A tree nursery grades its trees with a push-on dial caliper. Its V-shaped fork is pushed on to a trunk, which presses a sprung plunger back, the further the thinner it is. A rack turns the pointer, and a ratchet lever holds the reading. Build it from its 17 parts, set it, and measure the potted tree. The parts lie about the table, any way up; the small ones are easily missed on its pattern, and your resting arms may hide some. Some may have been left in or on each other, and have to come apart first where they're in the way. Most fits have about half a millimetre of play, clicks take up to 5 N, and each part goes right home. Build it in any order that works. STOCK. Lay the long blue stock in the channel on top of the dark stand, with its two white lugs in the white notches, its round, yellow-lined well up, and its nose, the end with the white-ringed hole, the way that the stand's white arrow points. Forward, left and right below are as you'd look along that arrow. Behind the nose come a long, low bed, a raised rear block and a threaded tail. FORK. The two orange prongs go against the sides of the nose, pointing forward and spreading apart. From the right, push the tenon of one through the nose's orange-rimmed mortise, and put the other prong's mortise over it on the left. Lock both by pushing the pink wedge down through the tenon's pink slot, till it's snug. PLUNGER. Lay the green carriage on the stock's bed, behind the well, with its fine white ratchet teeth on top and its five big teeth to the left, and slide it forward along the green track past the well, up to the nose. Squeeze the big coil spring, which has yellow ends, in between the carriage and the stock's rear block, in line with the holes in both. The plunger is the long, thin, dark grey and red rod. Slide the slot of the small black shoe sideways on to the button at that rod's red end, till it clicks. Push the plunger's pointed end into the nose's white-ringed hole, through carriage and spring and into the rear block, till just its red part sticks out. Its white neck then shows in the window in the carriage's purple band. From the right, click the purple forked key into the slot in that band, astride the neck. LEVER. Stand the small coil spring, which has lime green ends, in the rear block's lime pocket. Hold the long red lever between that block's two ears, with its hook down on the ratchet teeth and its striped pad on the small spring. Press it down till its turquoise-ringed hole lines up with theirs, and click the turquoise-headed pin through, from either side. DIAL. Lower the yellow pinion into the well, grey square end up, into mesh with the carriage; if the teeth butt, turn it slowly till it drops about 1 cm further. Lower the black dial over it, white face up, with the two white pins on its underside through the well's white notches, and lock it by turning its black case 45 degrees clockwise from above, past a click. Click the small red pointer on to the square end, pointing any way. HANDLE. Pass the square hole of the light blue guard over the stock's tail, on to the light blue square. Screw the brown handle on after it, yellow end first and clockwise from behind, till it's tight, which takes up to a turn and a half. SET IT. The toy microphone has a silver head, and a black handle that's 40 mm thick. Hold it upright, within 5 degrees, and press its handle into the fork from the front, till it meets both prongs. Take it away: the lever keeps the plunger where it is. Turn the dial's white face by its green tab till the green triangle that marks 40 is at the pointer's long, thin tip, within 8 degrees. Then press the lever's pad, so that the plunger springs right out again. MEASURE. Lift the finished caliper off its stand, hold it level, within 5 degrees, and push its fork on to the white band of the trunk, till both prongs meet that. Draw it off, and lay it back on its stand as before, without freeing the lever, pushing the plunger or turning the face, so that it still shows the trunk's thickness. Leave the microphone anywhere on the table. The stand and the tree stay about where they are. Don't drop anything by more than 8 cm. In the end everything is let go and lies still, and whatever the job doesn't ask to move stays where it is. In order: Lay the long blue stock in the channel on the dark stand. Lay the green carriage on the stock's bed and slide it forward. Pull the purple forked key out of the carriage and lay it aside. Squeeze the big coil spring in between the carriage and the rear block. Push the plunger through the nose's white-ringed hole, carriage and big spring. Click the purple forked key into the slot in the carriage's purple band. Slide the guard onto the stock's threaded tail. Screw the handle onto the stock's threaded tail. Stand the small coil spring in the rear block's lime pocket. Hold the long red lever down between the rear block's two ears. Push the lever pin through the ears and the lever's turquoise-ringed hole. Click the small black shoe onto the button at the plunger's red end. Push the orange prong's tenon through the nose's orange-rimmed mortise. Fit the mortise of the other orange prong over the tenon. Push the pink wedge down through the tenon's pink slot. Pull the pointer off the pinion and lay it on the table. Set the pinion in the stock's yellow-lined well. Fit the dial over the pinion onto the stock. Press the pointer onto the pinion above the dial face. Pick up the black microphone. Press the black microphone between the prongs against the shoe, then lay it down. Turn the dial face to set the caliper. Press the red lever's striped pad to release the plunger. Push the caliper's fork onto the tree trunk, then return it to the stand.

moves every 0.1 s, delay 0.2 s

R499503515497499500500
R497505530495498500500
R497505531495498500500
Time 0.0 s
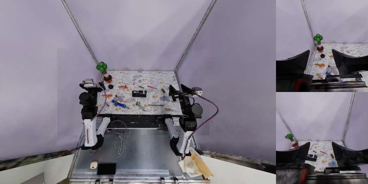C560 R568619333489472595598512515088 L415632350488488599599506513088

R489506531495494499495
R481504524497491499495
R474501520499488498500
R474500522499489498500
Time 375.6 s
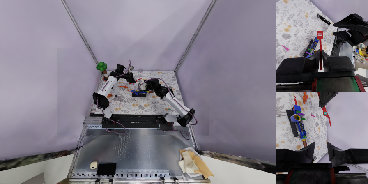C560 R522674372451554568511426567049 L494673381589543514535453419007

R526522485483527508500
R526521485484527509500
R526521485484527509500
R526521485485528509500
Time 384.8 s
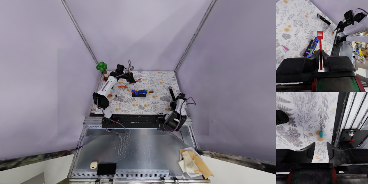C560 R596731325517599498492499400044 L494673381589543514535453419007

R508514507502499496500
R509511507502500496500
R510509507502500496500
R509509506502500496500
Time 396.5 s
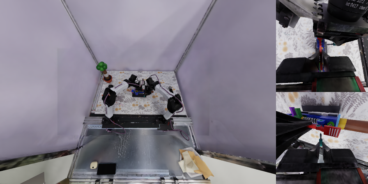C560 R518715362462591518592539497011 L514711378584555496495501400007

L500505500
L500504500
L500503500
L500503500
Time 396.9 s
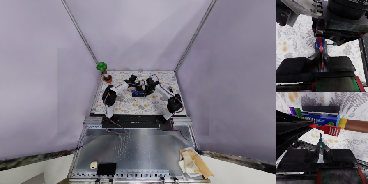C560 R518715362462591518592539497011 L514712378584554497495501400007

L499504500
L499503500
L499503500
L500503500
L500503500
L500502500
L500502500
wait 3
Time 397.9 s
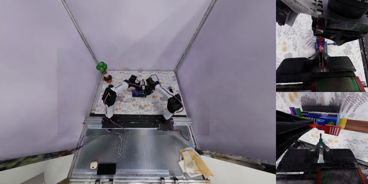C560 R518715362462591518592539497011 L514713378584554497495501400007

hold
L500501500
L501502501
L501503501
L500504500
L500505500
L500505500
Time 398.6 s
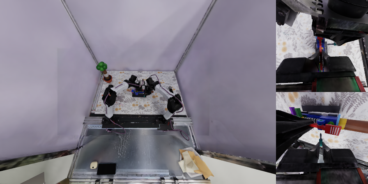C560 R518715362462591518592539497011 L514713378584554496495501400007

L499507500
L499508500
L499507500
L498507500
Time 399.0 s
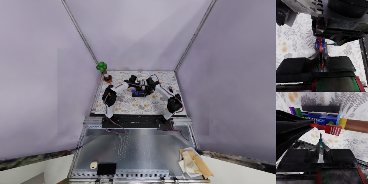C560 R518715362462591518592539497011 L515713378584554496495501400007

L498506500
L498506500
L498506500
L498506500
L498506500
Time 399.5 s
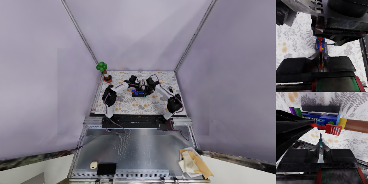C560 R518715362462591518592539497011 L515713378584553496495501400007

L498505500
L498504500
L498504500
L498504500
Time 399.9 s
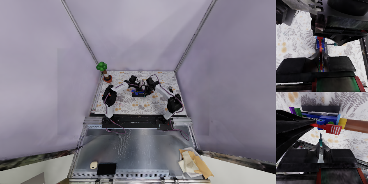C560 R518715362462591518592539497011 L515714378584553496495501400007

L498504500
L498504500
L498504500
L499504500
L499504500
L499504500
L499503500
L499503500
L499503500
L499503500
L499503499
L499503499
L499503499
L499503499
L499503499
L499502499
L499502499
L499502499
L499502499
L499502499
L499502499
L499502499
L499502499
hold
hold
L499502500
L499502501
L498502501
L498503501
L498503501
L498504501
L499502501
L500498500
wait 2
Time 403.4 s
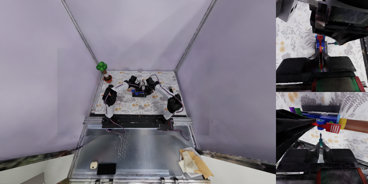C560 R518715362462591518592539497011 L514716378584554496495500400008

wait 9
L499498500
L499497500
L499498500
L499497500
L499497500
L499497500
L500497500
L500497500
L500497500
L500497500
L500497500
L500497500
L500497500
L501497500
L501497500
L500497500
L500497500
L500497500
L500497500
L500497500
L500497500
L500497500
L500497500
L500497500
L500497500
L500497500
L500497500
L500498500
L500498501
L500498501
R498499503501499503490 L501498500
R496499504501498506490
R496499506501498508490
R496498509502498510490 L500498501
R497498510502499510490
R498498510502499509490
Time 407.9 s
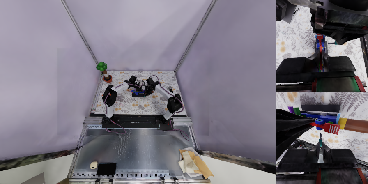C560 R518716361460590517591541496011 L514715378584554496495501400007

R498497508503498508490
R496496507503498506490
R495496505503497505490
R495495504503497504490
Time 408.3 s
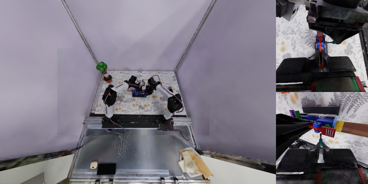C560 R519717363456588517589545494011 L514715378584554496495501400007

R495495504503497504490
R496495504503497503490
R497496504503498503490
R498497503502499502490
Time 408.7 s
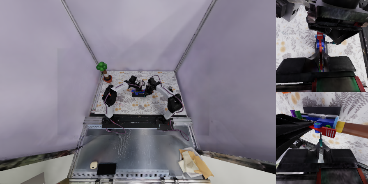C560 R519717363454587517588547495011 L514715378584554496495501400007

R499497503
R500498501
hold
hold
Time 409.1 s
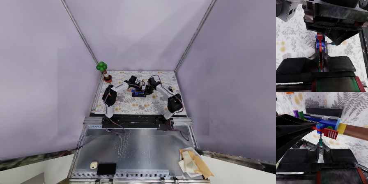C560 R518716364452586518587549497011 L514715378584554496495501400007

hold
R500499500
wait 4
R500500502
R500500503
R500500504
R500500505
R500499506
R499499507
R499500507
R499501507
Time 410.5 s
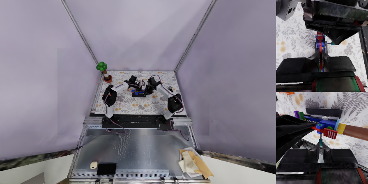C560 R518716364452586519587549497011 L514715378584554496495501400007

R499502506
R499503507
R499503507
R499504508
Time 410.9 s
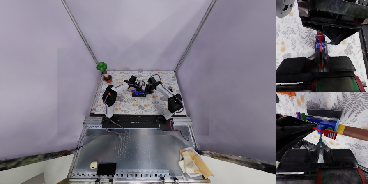C560 R518715365452585520587550497011 L514715378584554496495501400007

R499504509
R499504510
R499504510
R499504510
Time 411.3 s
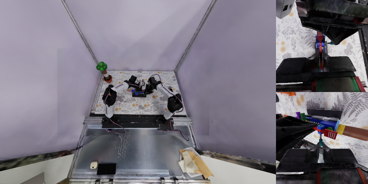C560 R518715365452586518587550497011 L514715378584554496495501400007

R499504510
R499504510
R499504510
R500503509
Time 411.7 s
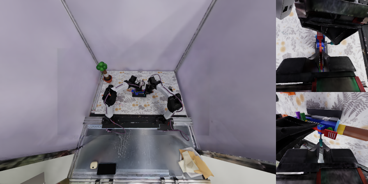C560 R518715365452586517587550497011 L514715378584554496495501400007

R500501506
hold
hold
hold
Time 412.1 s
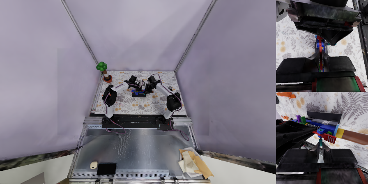C560 R518716368452586518587550497011 L514715378584554496495501400007

R499499500502500499490
R497498501504500499490
R499498503504500500490
R501498505504501500490
R501498506504501500490
R501498507504501500490
R500498508504500500490
R500497509504500500490
R500497510503500500490
R500497511503501500490
R500497512503501500490
R500498513504501500490
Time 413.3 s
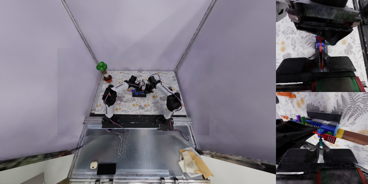C560 R518716368452586518587549498011 L514715378584554496495501400007

R500498512504501501490
R500498512504501501490
R499498512504501501490
R499498512504501501490
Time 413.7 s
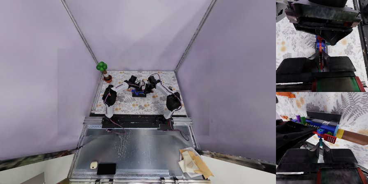C560 R518716368452586517587549498011 L514715378584554497495501400007

R500498512504501501490
R499498511504501501490
R499498511504501501490
R499498511504501501490
R499498510504501501490
R500498510504501501490
R500498510504501501490
R499498510504501501490
R499498510504501500490
R499498510504501500490
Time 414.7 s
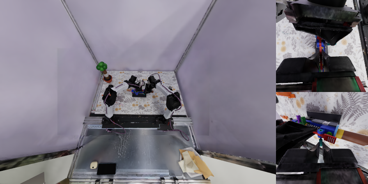C560 R518716369452586517587549497011 L514715378584554497495501400007

R499498510504501500490
R499498510505501500490
R499498510505501500490
R499498510505500500490
R499498511506500499490
R500498513506500499490
R500497515506501499490
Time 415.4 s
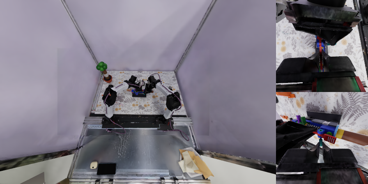C560 R518716369452586517587549497011 L514715378584554497495501400007

R500497516506501499490
R500497517506501499490
R500497518506501499490
R500497519507502500490
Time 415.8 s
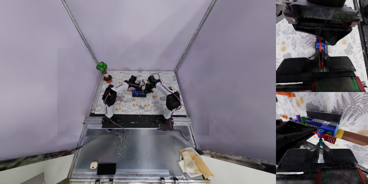C560 R518716369452587516587548498011 L514715378584554497495501400007

R500497518507502500490
R500498518507502500490
R500497518508502500490
R500498518508502500490
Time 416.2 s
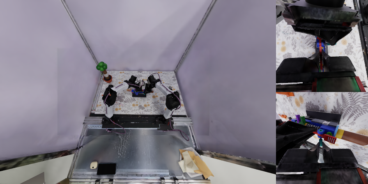C560 R518716369453587514588548498011 L514715378584554497495501400007

R500497518508502500490
R500498518508502500490
R500498518508502500490
R500498518508502500490
R500498518508502500490
R500498518508502500490
R500498518508502500490
R500498518508502500490
R500498518508502500490
R499496523510502501490 L501501492496502500494
R497494529512501502490 L502503484493504500494
R498493535514502504490 L503504480491505500494
R498492541517503507490 L503505476490505500494
R501494542517504505490 L503506474489506500494
R504495544519506502490 L504507471488506500494
R502496542518505498490 L504507472488506500494
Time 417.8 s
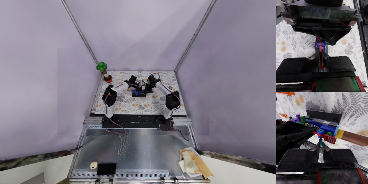C560 R518716369451586513587549498011 L514715378584554497495501400007

R500496540517505494490 L504506473489506500494
R500496535515504496490 L503505479491505500494
R499496532513503497490 L502504484493504500494
R499496530513503499490 L502504486494503500494
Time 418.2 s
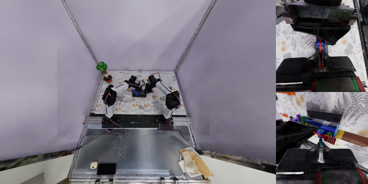C560 R518715369451586512587550498011 L514715378584554497495501400007

R499497527511503499490 L502503489495503500494
R500498524510503499490 L501502491496502500494
R500499521508502499490 L501502494497501500494
R500500519507502499490 L501501497499501500494
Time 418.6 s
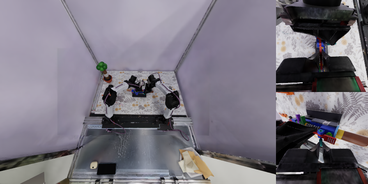C560 R518715369451587511587549498011 L514715378584554497495501400007

R500500518507502499490 L501501497
R499500517507502499490 L500500499
R498500516507502499490 L500500501500500500494
R498500516507502499490
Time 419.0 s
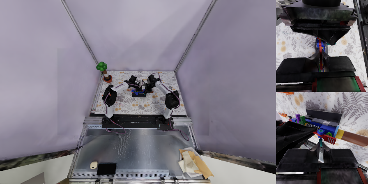C560 R518715369452587511587549498011 L514715378584555497495501400007

R498500516507502499490
R498500516507502499490
R498500516507502499490
R498500516507502499490
R498500516507502499490
R498500516507502499490
R498500516507502499490
R498500516507502499490
R498500516507502499490
R498500516507502499490
R498500516507502499490
R498500516507502499490
R498500513506502499490
R499501509505502499490
R499501509504502499490
R499501506504501499490
R499501503503501499490
R499501502503501499490
R499501502503501499490
R499502502503501499490
R499501502503501499490
R499502502503501499490
R499502502
R499501502
R499501502
R499501502
R499501501
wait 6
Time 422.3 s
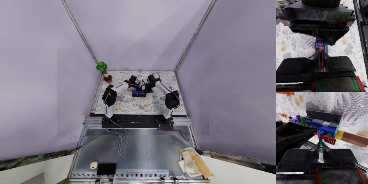C560 R518716370452587512587548498011 L514715378584555497495501400007

hold
R500501497500501499514
R501502495499500499513
R505496492498500499512
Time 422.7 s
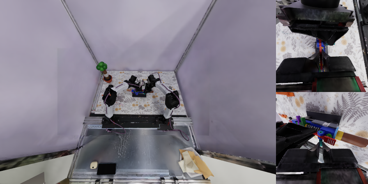C560 R518716370452587513588548498011 L514715378584555497495501400007

R512492484494499498500
R515484486494500499500
R519475488495500499500
R518476487495500499500
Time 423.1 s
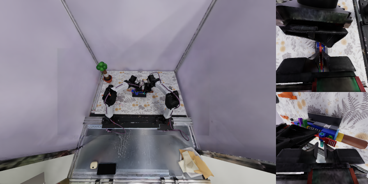C560 R517715372452586516587549500022 L514715378584555496495500400007

R515481484495499499500
R511490478493497498500
R507494474491497498500
R506495473490497499500
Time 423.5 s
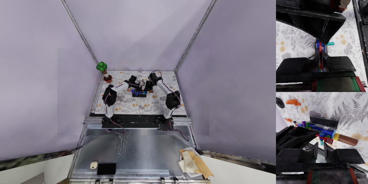C560 R520711376452585520587550499023 L514715378584554496495500400007

R506495472490497499500
R506496471489497499500
R505496471489498499500
R504498473489498499500
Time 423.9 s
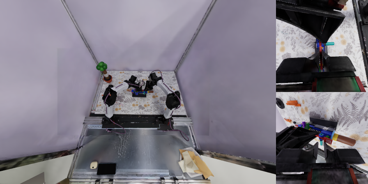C560 R521710376452585522587549501023 L514715378584554496495500400007

R503501476489499499500
R503504480490499499500
R503505484491499499500
R502504488494500499500
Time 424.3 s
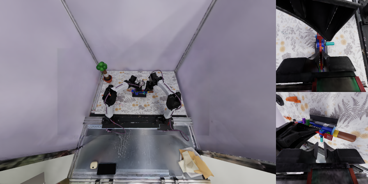C560 R522708373452586519587549500023 L514715378584554496495500400007

R501503493496500499500
R501503497
R500502499
R500502500
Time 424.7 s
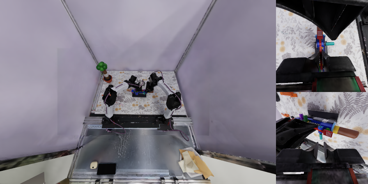C560 R522709369452587513588548498023 L514715378584554496495500400007

R500502501
R500502501
R500502501
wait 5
R502499501503497501509
R504497500507493503509
R507495500510490504506
R509493499512488505500
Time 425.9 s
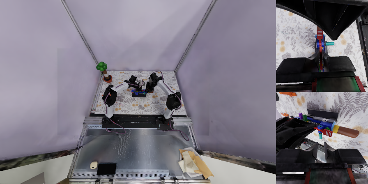C560 R522709369452587513588548499028 L514715378584554496495500400007

R514487497517485507509
R518485494520483508509
R523484491522482509516
R523482492523481509510
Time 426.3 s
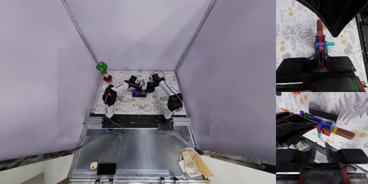C560 R526708368447584516585551511036 L514715378584554496495500400007

R522483493523480510516
R520485493523479510510
R517487493523479510515
R514487494524479510509
